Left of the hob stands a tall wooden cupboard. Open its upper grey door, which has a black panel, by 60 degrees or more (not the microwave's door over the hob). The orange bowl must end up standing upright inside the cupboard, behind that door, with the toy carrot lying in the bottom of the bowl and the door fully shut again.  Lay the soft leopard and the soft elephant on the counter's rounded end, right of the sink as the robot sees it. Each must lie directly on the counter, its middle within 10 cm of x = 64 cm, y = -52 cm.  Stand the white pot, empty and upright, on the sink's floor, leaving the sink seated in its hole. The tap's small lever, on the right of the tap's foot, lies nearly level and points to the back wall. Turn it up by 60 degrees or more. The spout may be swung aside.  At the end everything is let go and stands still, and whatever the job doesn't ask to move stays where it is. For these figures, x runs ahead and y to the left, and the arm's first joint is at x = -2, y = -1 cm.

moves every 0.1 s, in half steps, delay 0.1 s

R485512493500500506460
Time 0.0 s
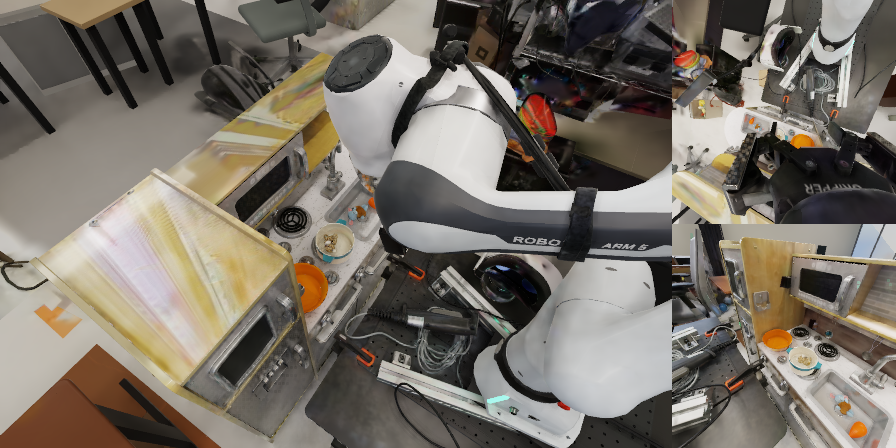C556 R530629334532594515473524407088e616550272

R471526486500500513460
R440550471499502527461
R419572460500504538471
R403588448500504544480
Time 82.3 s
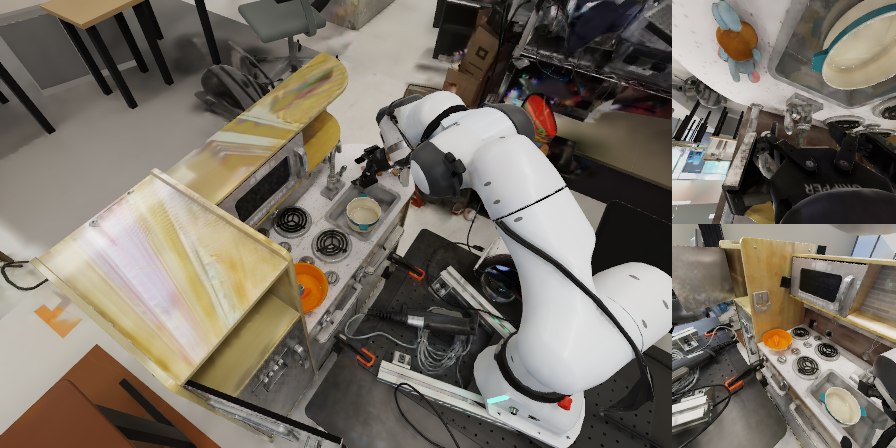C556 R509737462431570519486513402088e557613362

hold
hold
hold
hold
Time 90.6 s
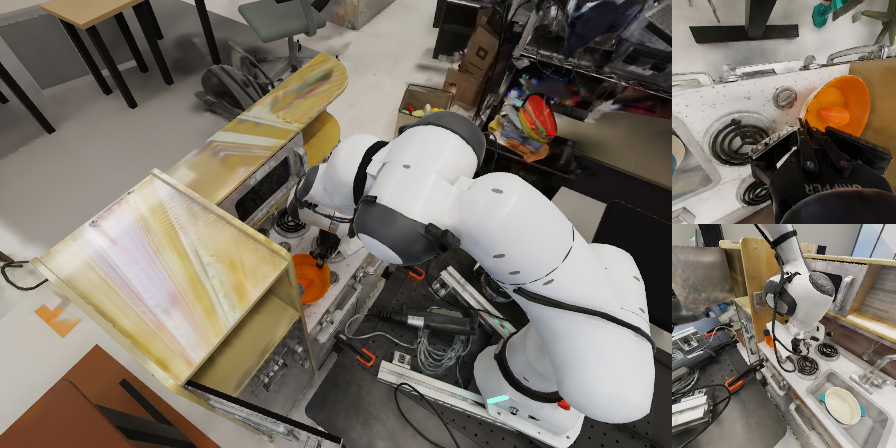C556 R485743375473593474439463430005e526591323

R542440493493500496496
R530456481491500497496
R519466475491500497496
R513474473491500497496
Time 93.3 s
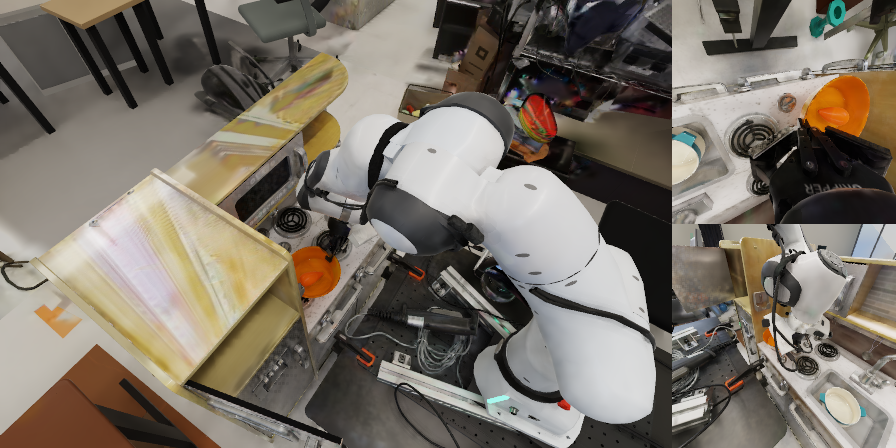C556 R492734374476593472438463431005e530583321

hold
hold
hold
hold
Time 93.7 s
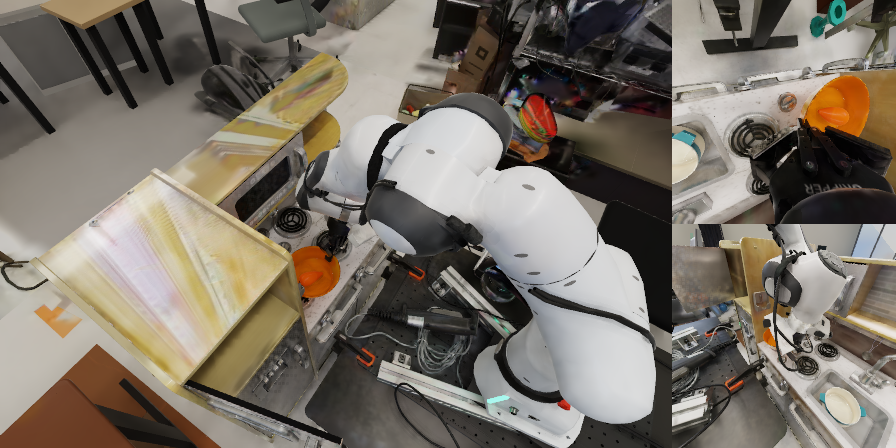C556 R491734375476593472438463431005e530583321

R509474499499494502496
R520448498497490501496
R540402488497482503496
R555360474496478505496
R573334447496476505496
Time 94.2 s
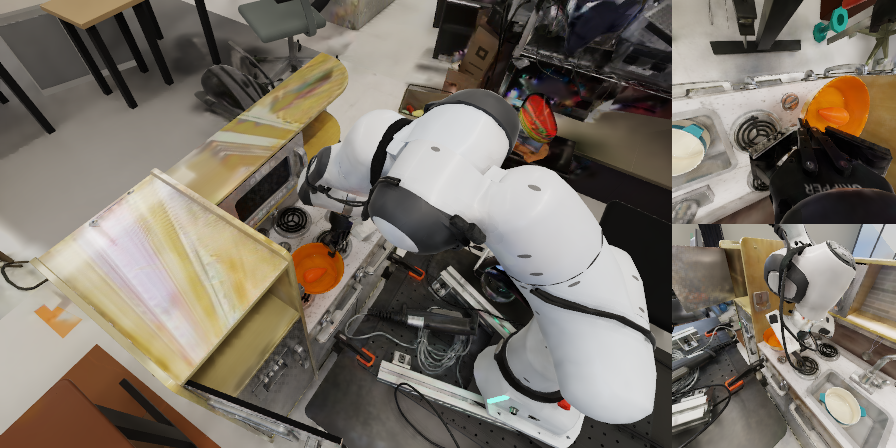C556 R495729377479593471441464427005e533580320

R586324419496478505496
R595338386499484504496
R600354361499490504496
R583378334501496503496
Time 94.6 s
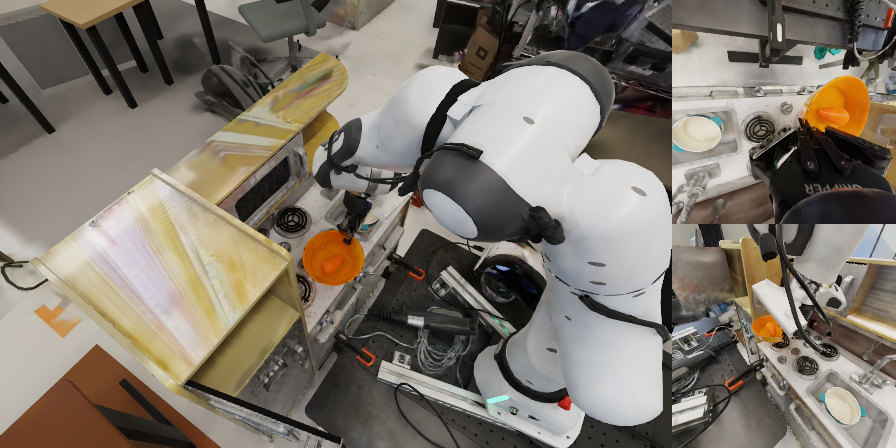C556 R507708373485594470449467421005e547563313

R563396319504498506496
R518424303503504509496
R481442293502508513496
R452464298499516516496
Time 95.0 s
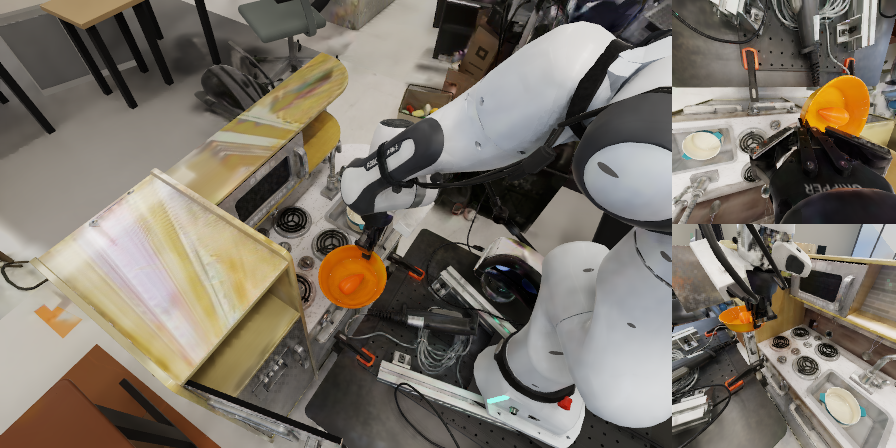C556 R516695351489595472448470420005e573549305

R437480310499522515496
R429494324495536515496
R425506333493548515496
R421516353492560516496
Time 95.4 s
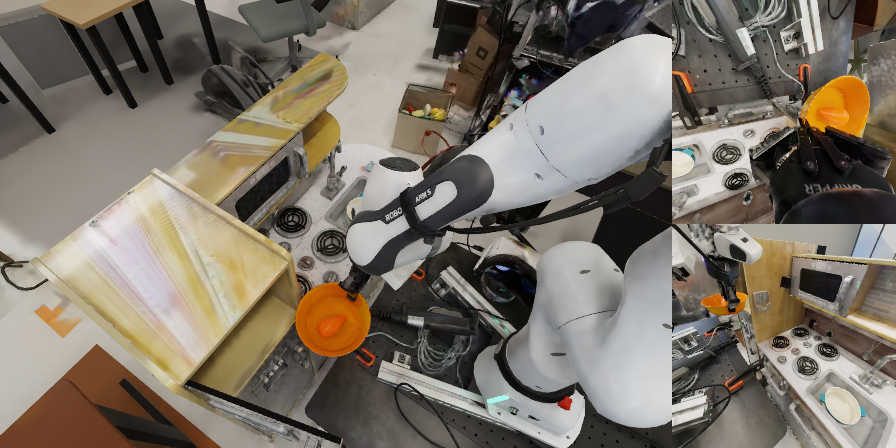C556 R505692323479594471440465428005e585546301

R418524373493568515496
R407536412495576515496e381518426
R390546440497584516496e354532408
R370552471499590515496e337546403
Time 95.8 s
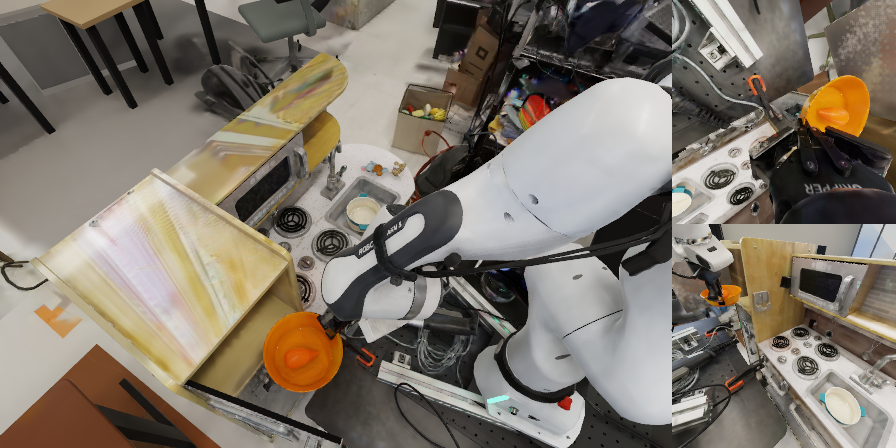C556 R494693304464589473425455451005e578546296

R355558491500592513496e326560397
R356560508503586509496e331568401
R360560520507576504496e343574409
R374558536509560499496e360576426
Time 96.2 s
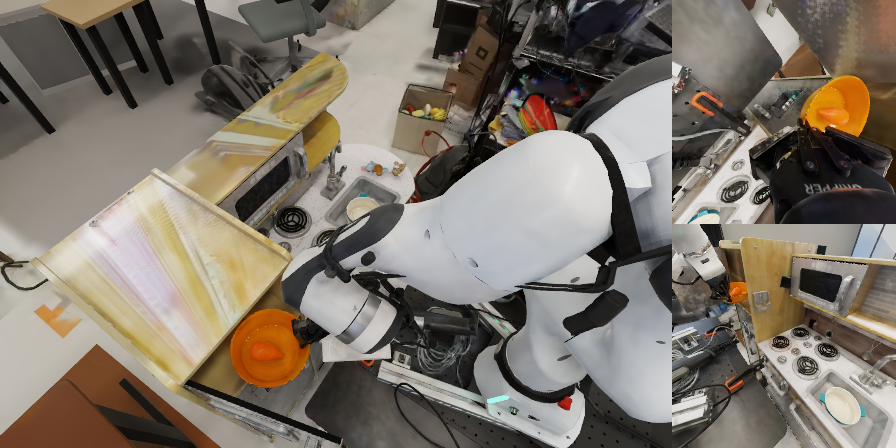C556 R477697301449585485416447485005e563551287

R391552548510546495496
R411542552509538492496
R424534550506534494496
R446532541506526496496
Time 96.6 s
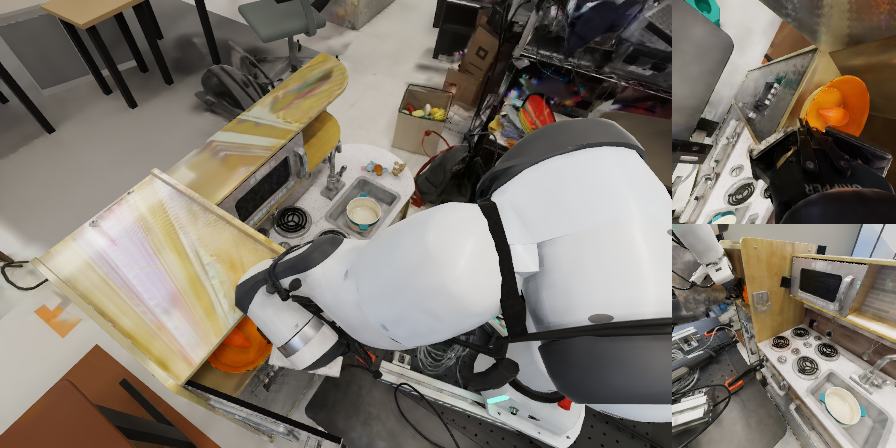C556 R459703306447585499415447503005e546560279

R466532533504518495496
R487526521504512495522
R500516513504508495522
R506508508504506495520
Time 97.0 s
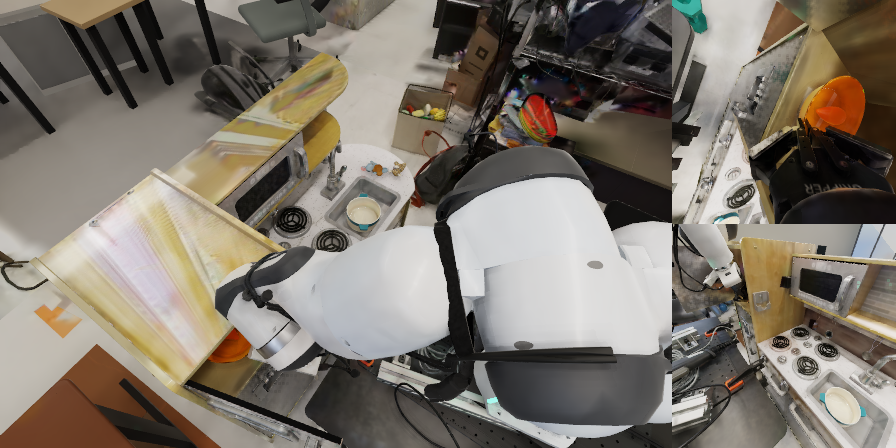C556 R452706310447585503416447508011e540565277

R511504504504506495511
R513504504502506494500
R516504503502506494500
R512504502
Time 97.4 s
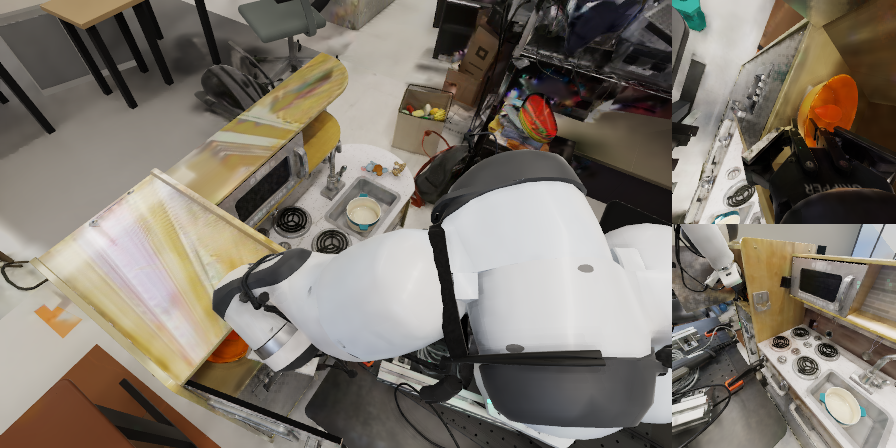C556 R452707311448585504415448509027e539566277

R508500503
hold
hold
hold
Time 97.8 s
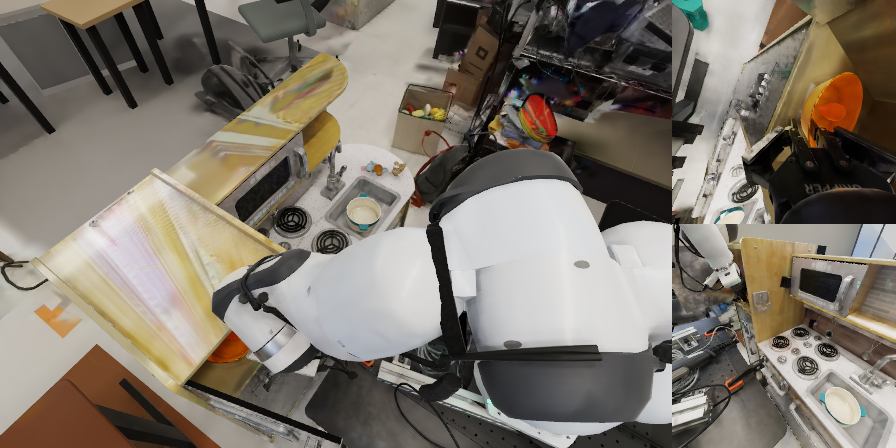C556 R453707311449586506415449510027e538566278

hold
R514480496
R526460492
R533452490
R539446486
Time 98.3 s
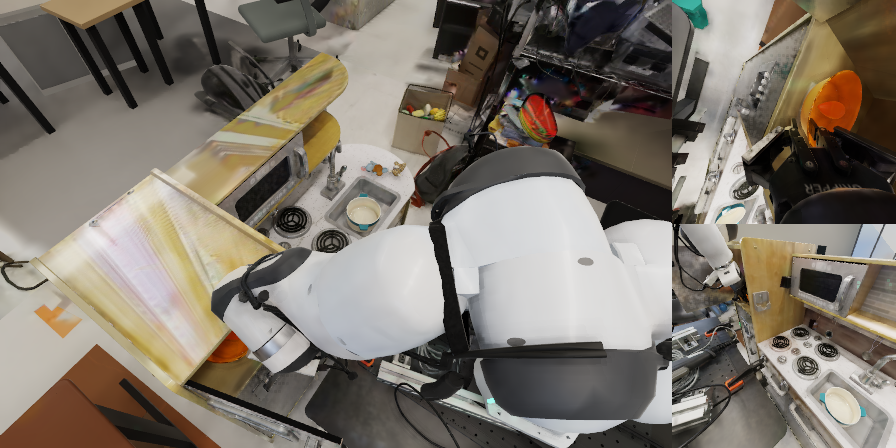C556 R454706312450586507414449511027e539565278

R534458486
R528472486
R523486489498494499500
R520494490500494500500
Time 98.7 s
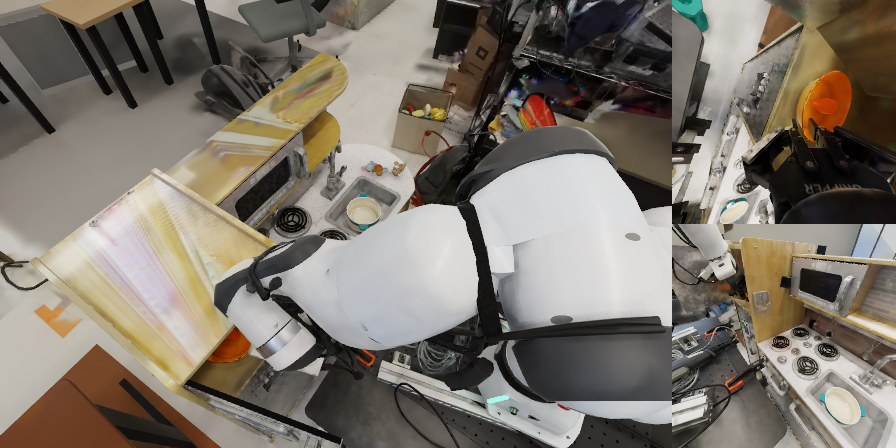C556 R456700311449586507415449512027e544561280

R518498491500494500500
R513496492500494500500
R506494496
R501494498
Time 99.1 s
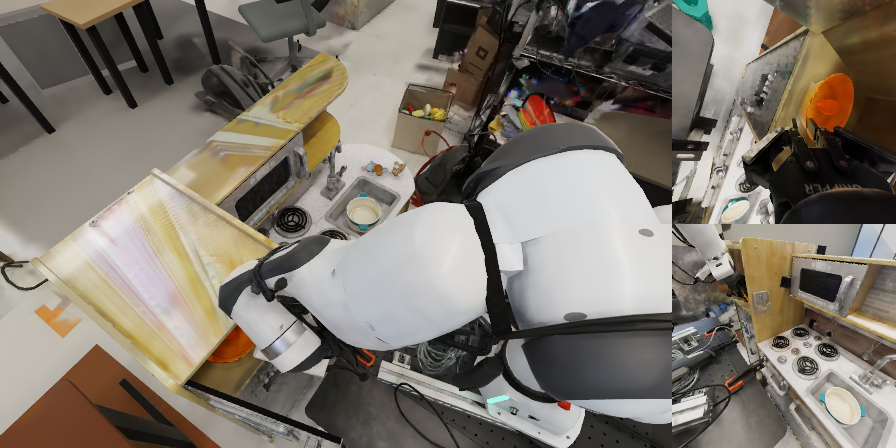C556 R459700310450586506414450511027e545560280

R497496501
hold
R496502499
R496504499
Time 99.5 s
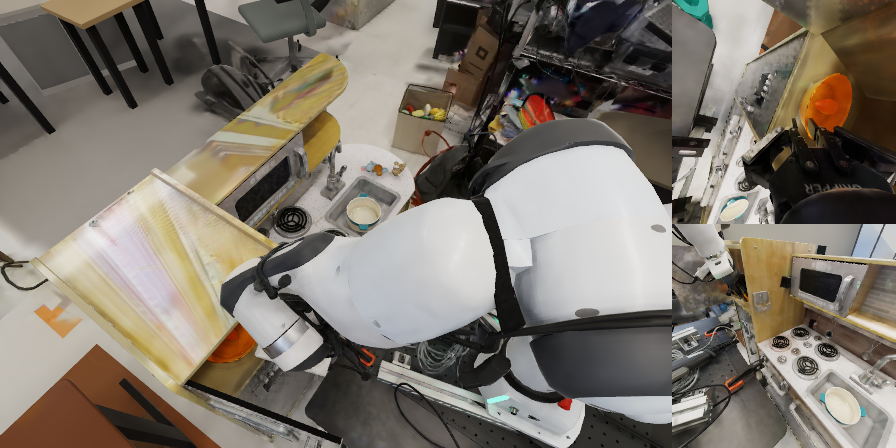C556 R459699310449586506415449510027e546560280

R496504499
hold
hold
hold
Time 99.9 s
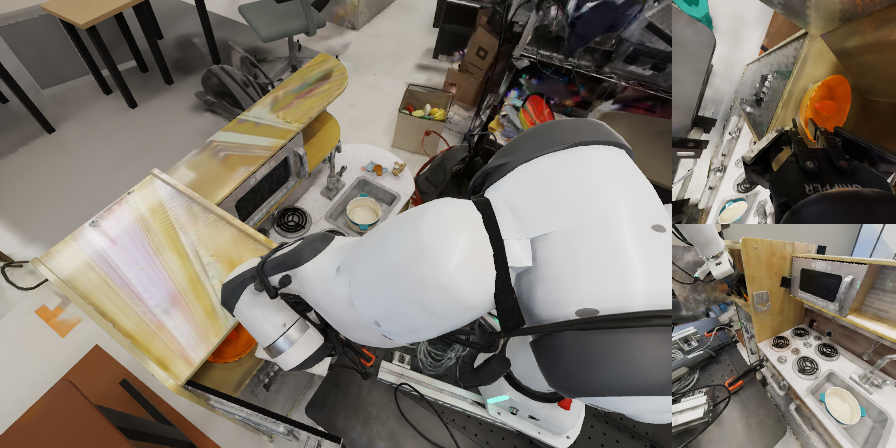C556 R459699310449586505415449510027e546560280

hold
R511490493501492496474
R523476487503482492474
R539462479502474488477
R544446477502474488486
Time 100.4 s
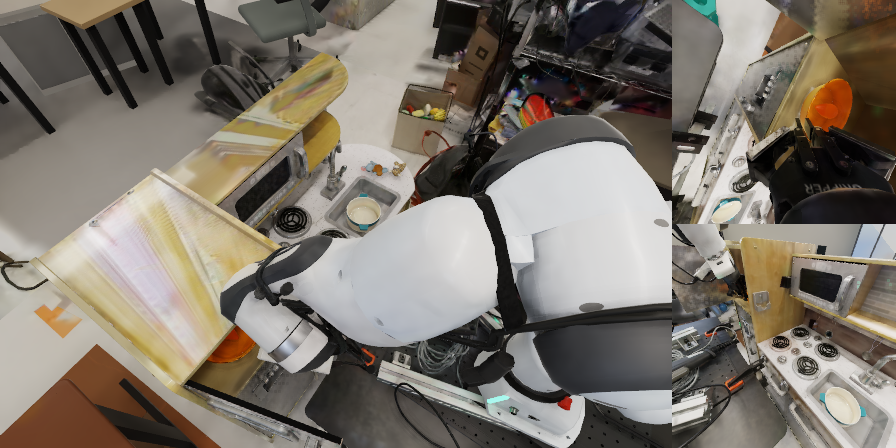C556 R460699308451587502413451502009e548558281

R546434482503476491495
R547430480503478491500
R544444483504484495500
R538440481502484494500
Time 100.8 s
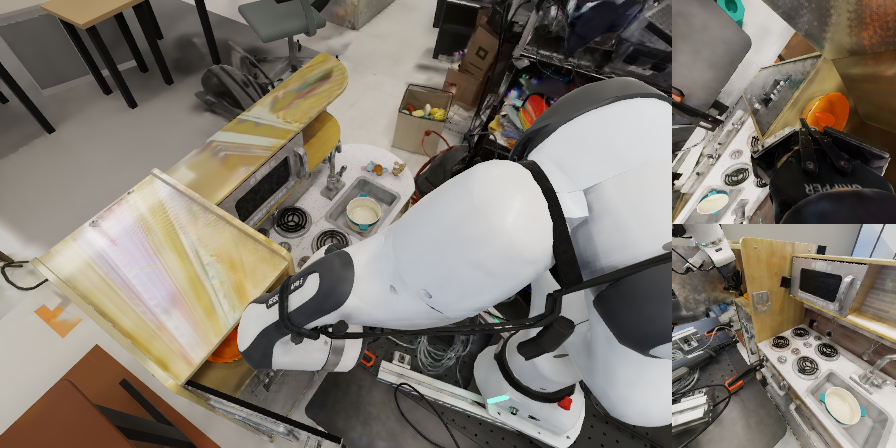C556 R464693305457590497411457487000e556553286

R544434469501478492500
R553404450499464485500
R556372428493456483500e684460549
R557338412490448480500e702466545
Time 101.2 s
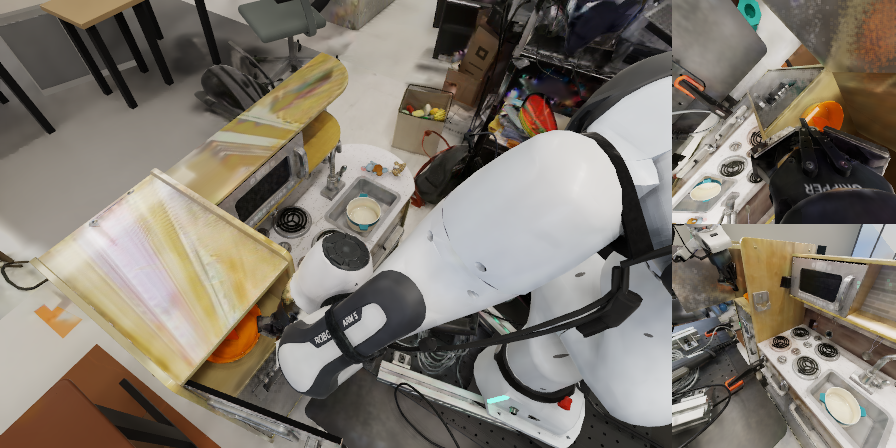C556 R468687302463593493411462474000e569549290

R555310407488444479500e701476536
R548292415489448482500e681488525
R530306424487456487500
R514334427489462490500
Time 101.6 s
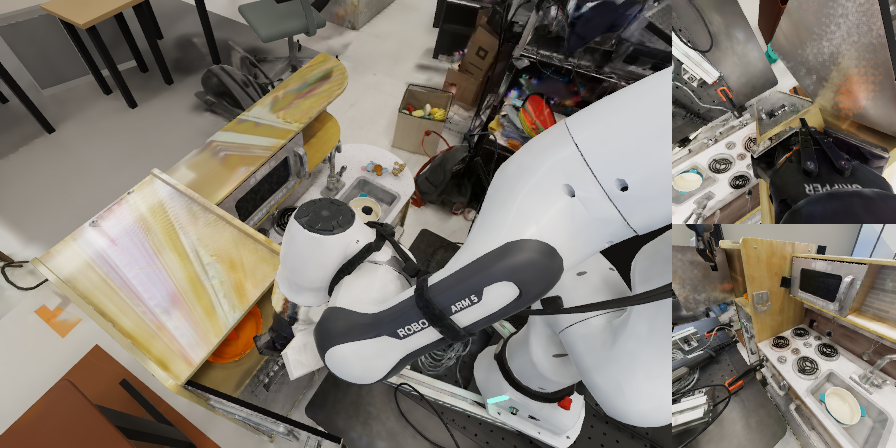C556 R476664287479595478418470450000e591545295

R488384416488470492500
R466422400487476494500
R445458376483486494500
R430480358479492495500
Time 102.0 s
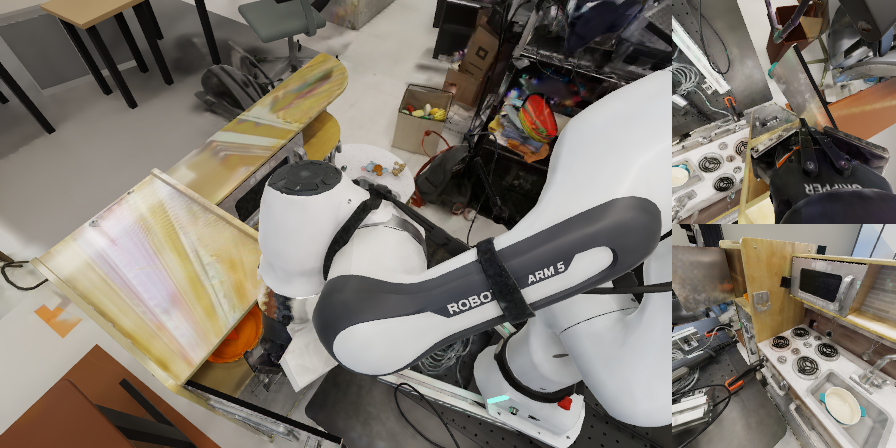C556 R478646274487594469426470440000e600545296

R425498371479496495500
R428508389482498496500
R438532428487500500500
R446552454491500501500
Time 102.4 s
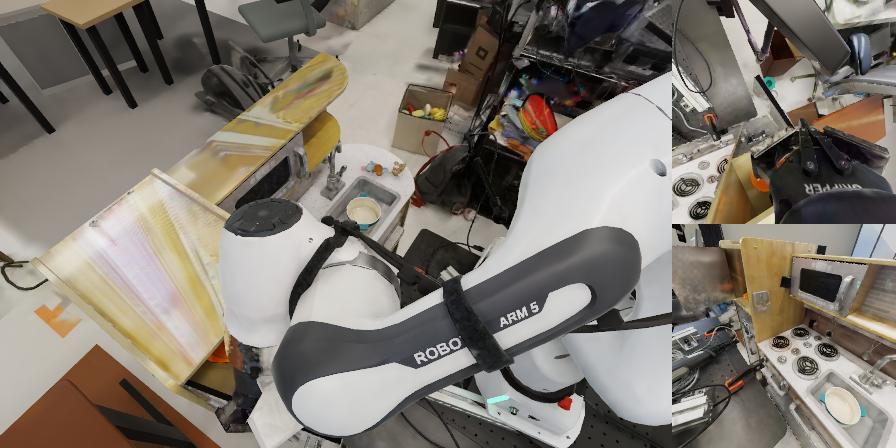C556 R473647256491591461426467441000e591545293

R459552484496502505500
R470546501500502506500
R484526511505502510500
R494508517506502513500
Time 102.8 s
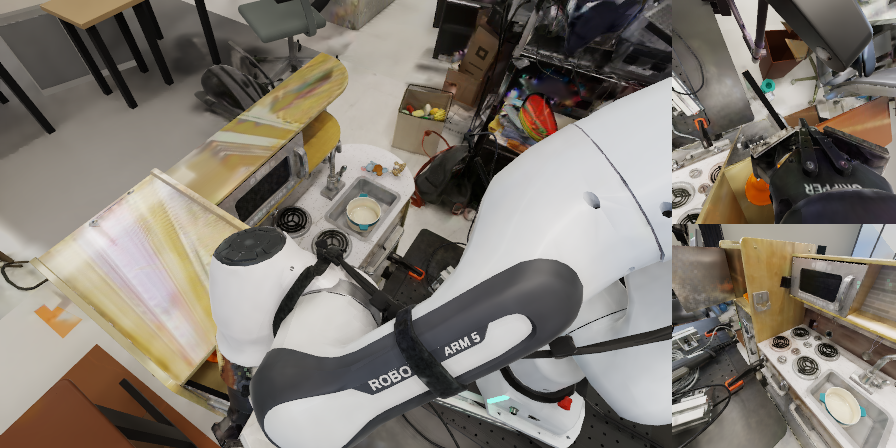C556 R471655254493591460427468440000e584545291

R501496523508500513500
R500500500500500500500
R500500500
R495500496
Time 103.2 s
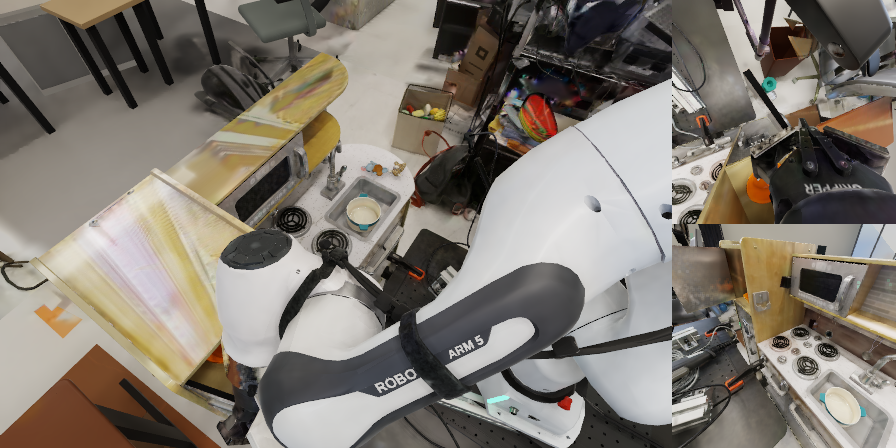C556 R472656255492592461428468439000e585545291

R495500496
R495500496
R502500507504500501500
R507500517509500505500
R514500528514498509500
R518500534516500510500
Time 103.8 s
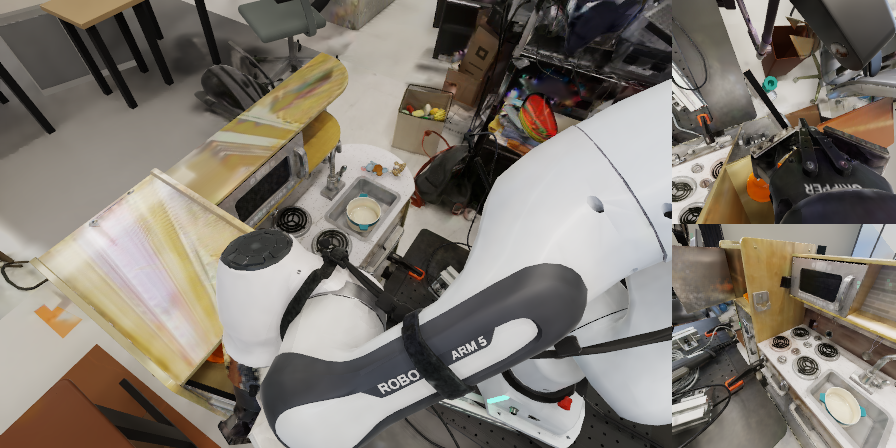C556 R473656256493592463429469437000e585545292

R518500540517502512500
R518500542518504515500
R518500553521502518500
R520500560525502519500
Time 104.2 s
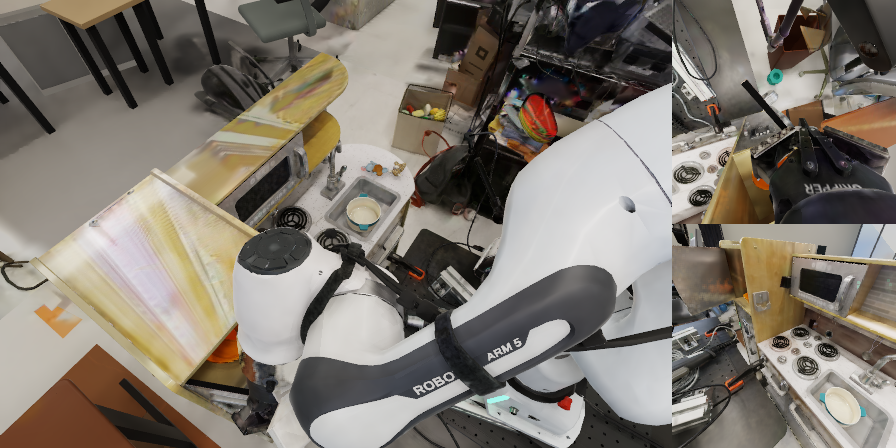C556 R476656261490595470432472433000e590545293

R520498572528502522500
R517498580532502524500
R512498595535500527500
R506498608538498530500
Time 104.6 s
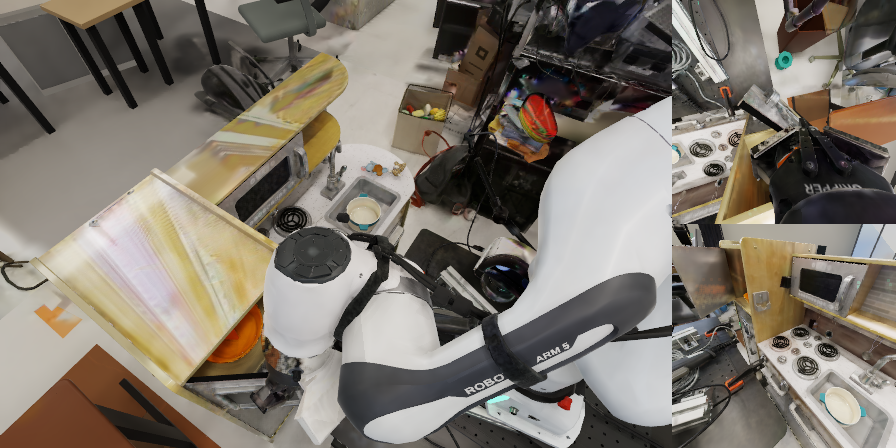C556 R479657272483597484435477427000e598545294

R491498620542498533500
R481496626545496534500
R467496618542496533500
R455492607538496532500
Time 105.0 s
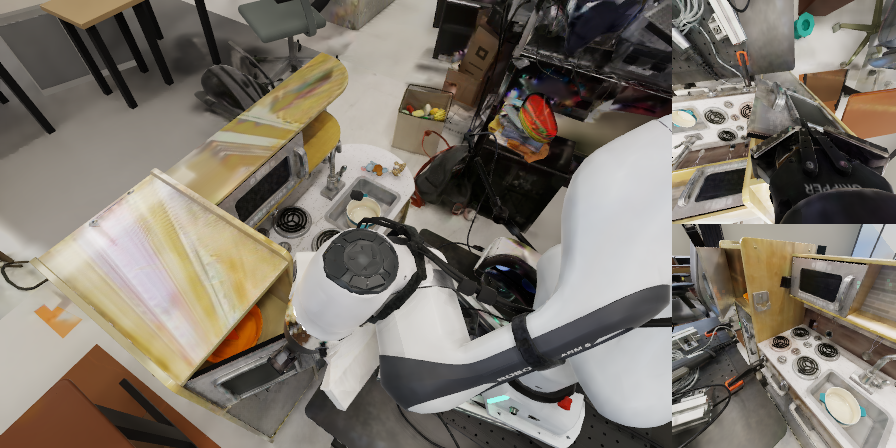C556 R479659291470595505441486421000e603545291

R447488590533496528500e465498448
R440490577529496527500e447496450
R444492555522496522500
R450496536515496518500
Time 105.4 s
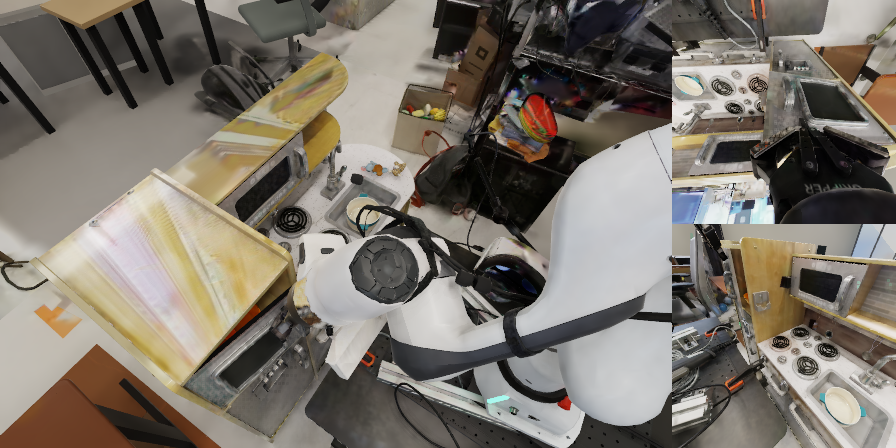C556 R475658306459588522444495417000e601545285

R459494514506498513500
R464490501501498509500
R465486492499500508500
R465482490499500510500
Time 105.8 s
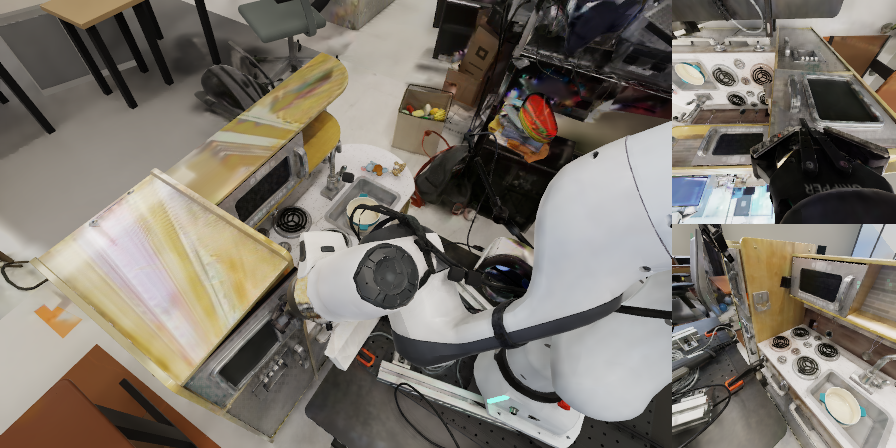C556 R473660310456586527445498417000e597545282

R465484490497500509500
R467484491497498508500
R472488495498498506500
R480492496
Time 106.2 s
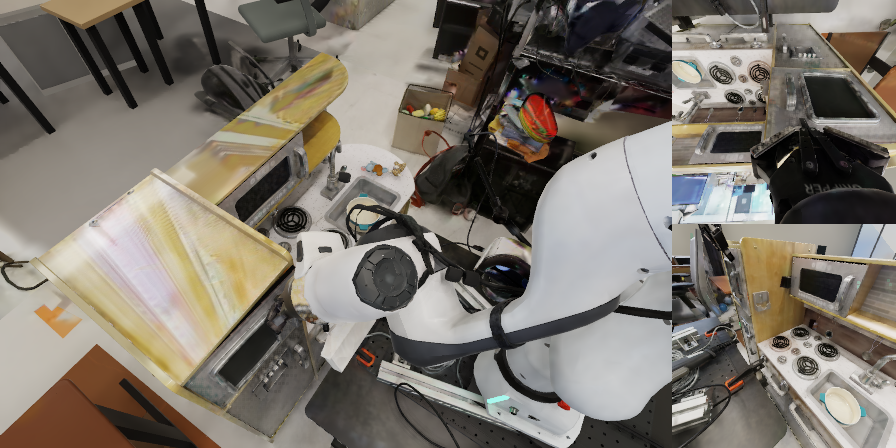C556 R471658310454585527445497417000e596545282

R488498498
R496500499
hold
hold
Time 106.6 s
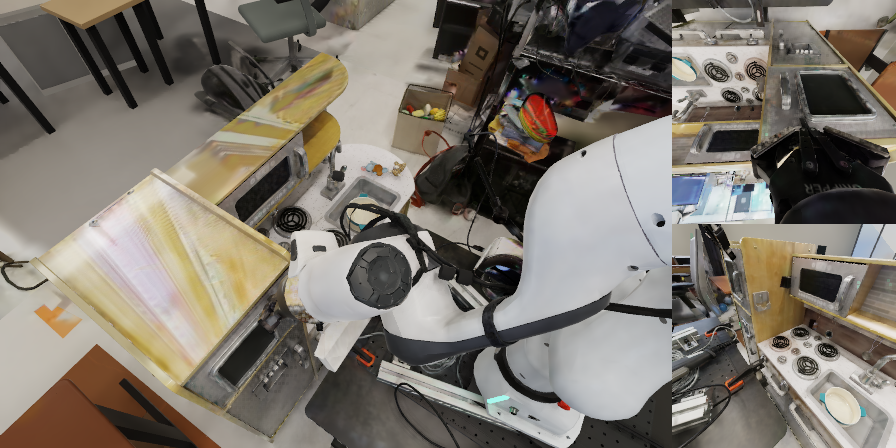C556 R469658309453584526445495416000e595545282

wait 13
R501498504
R499498510
R498498512
R493498515
R489498515
R487498514
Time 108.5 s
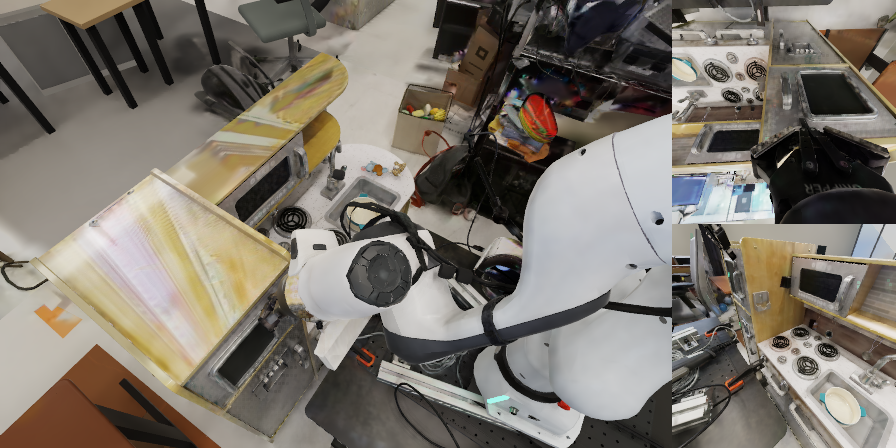C556 R469658310453584526445495417000e594545283

R482498515
R480498514
R480500514
R478502514
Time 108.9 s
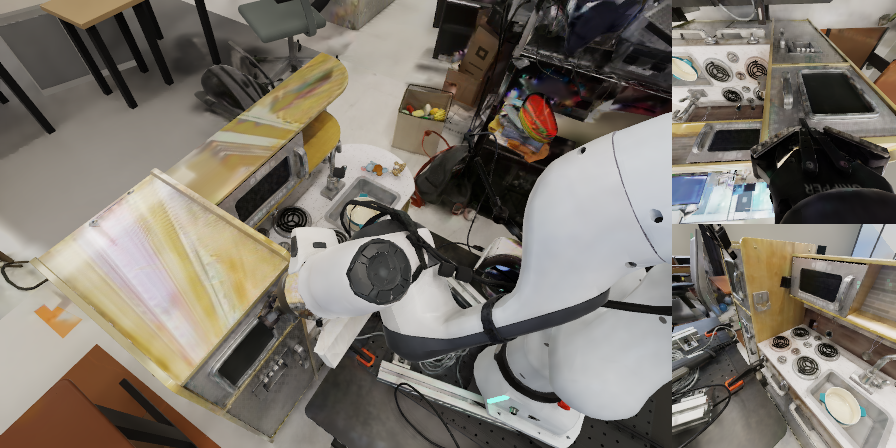C556 R468657311453584527445495417000e594545283

R479502512
R477504511
R478504509
R483502507
R489500502
R494498500
R497496497
R502496494
R508494490
R513494487
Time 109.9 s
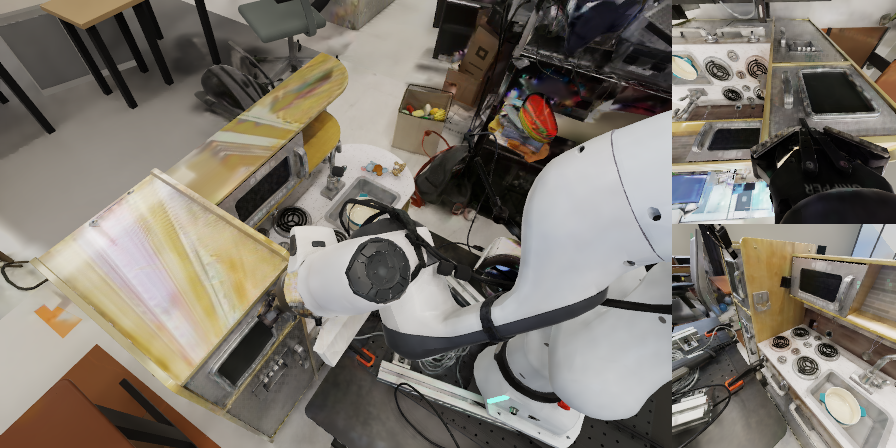C556 R468657311453584527445496417000e594545283

R516494489
R520494490499500497540
R522494491499500497540
R522496491501500498540
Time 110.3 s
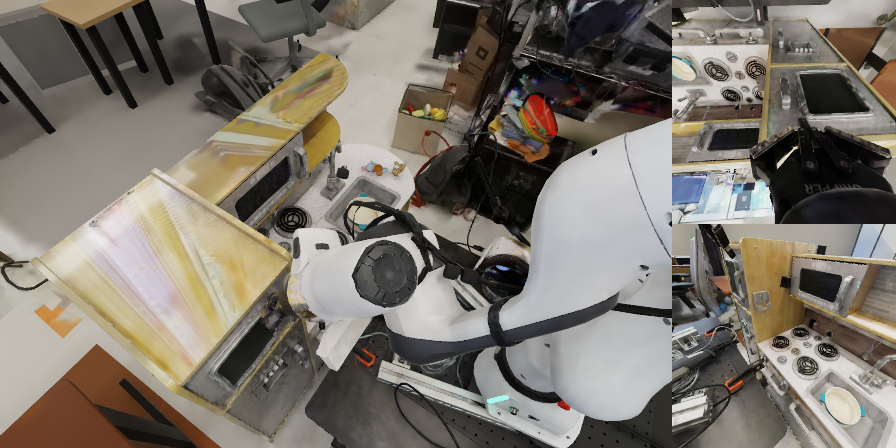C556 R469656309452584526445494417008e597545282

R524496491501500496540
R524496491501500496540
R525496489499500496540
R526496492499500496532
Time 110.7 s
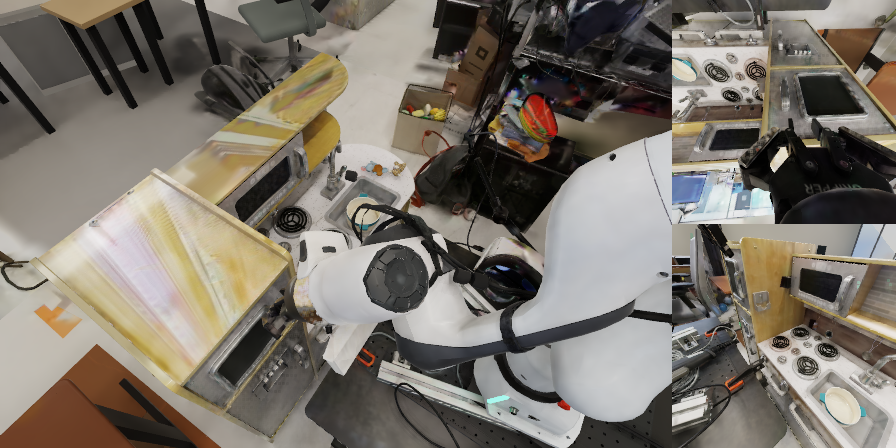C556 R471655308451583526445494416042e600546281

R526494492501500496524
R526494492501500496515
R526496492501500496506
R523496493
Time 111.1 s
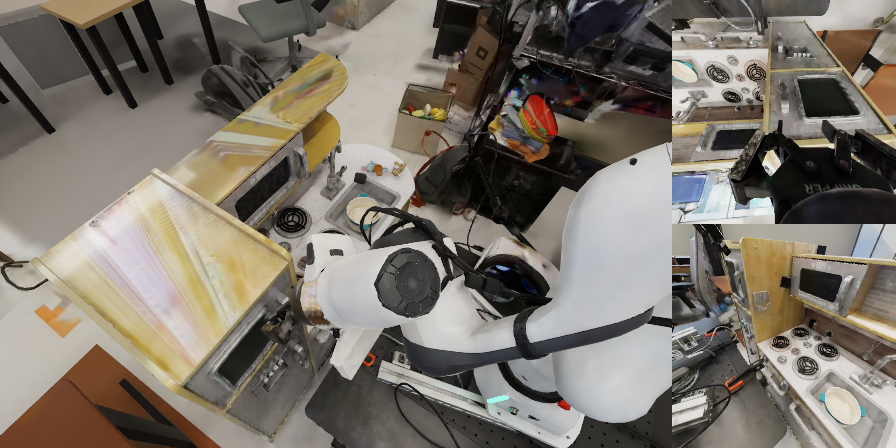C556 R474654306451583526446494416071e603546280

R523496495
R523496493
R523496493
R524496491
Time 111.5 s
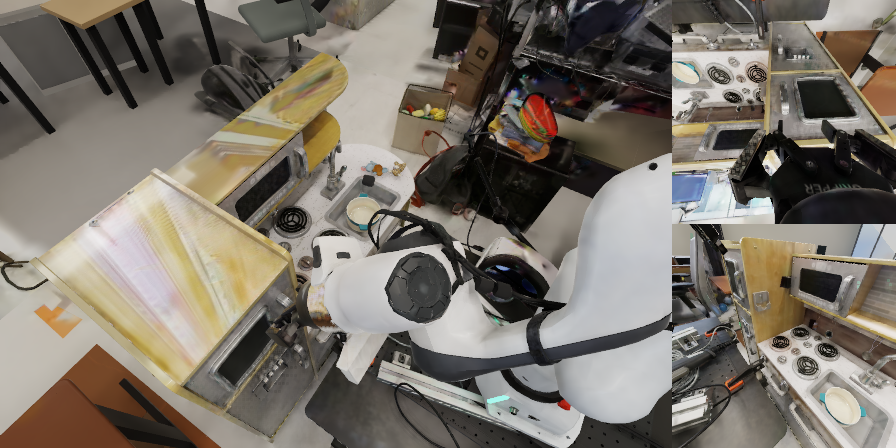C556 R476654305451583526445494416070e607547280

R524496491
R519498494
R515498499
R510500501
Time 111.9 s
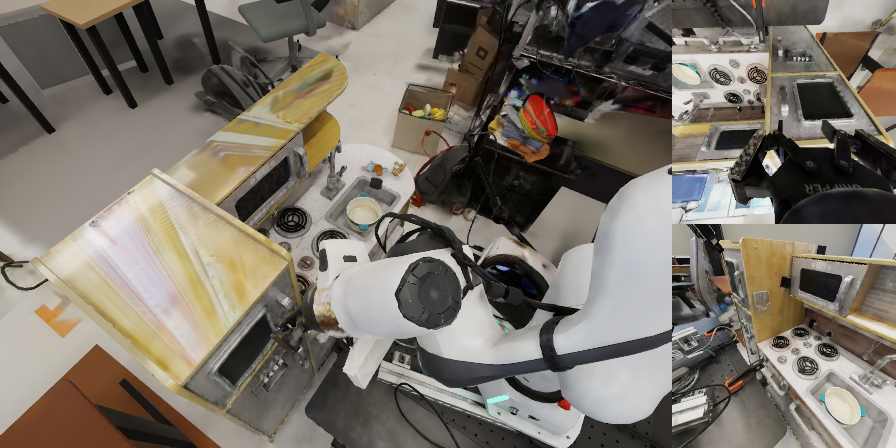C556 R478653303451583526445494416070e610547279

R509502503500500494500
R508502501500500494500
R506502500500500494500
R504500499
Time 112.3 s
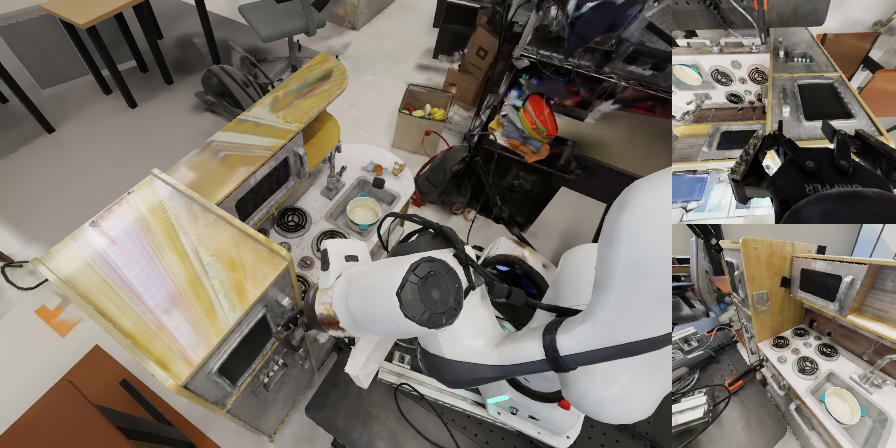C556 R479653304452584526445494417070e611548279

hold
hold
hold
hold
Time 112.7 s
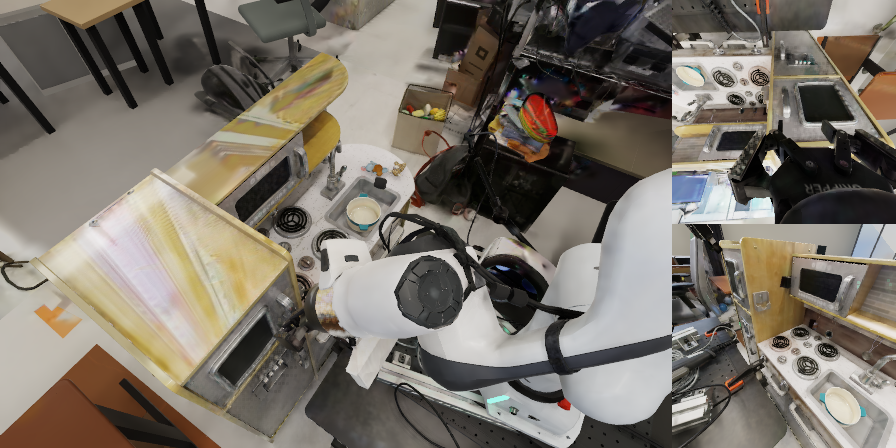C556 R480653303453584526445495416070e611548279

hold
hold
hold
hold
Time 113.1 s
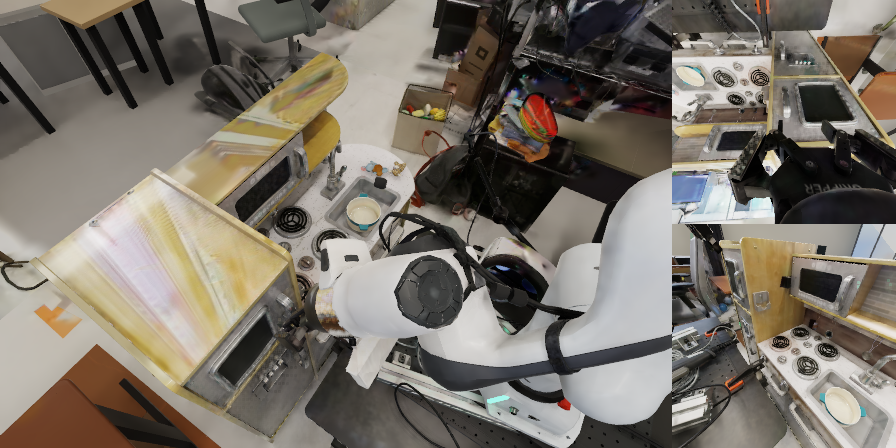C556 R480653303453584526445495416070e612548279

hold
hold
hold
hold
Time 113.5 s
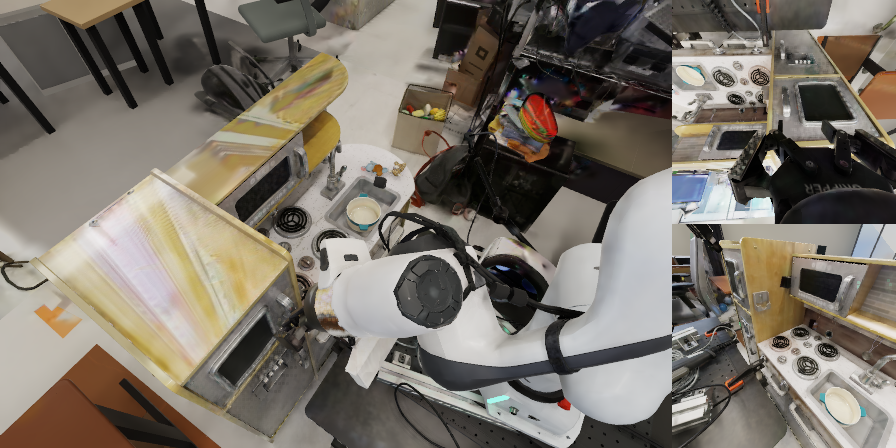C556 R479653304453584526445495417070e612548279

hold
hold
hold
hold
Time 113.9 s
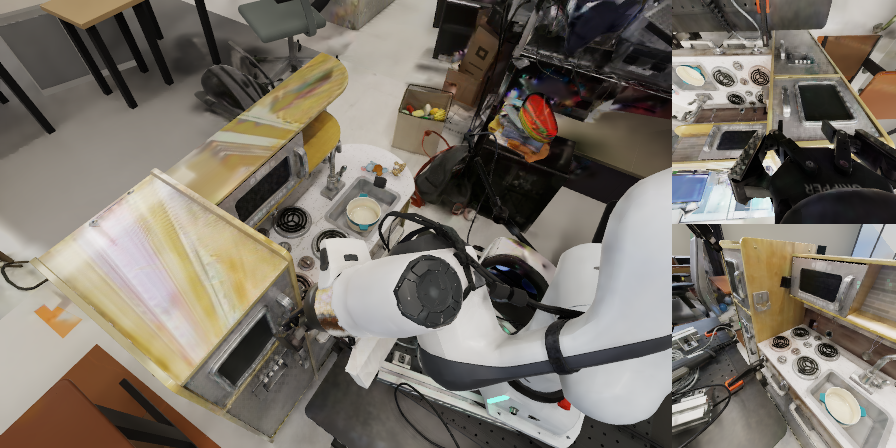C556 R479653304453584526445495417070e612548279

done
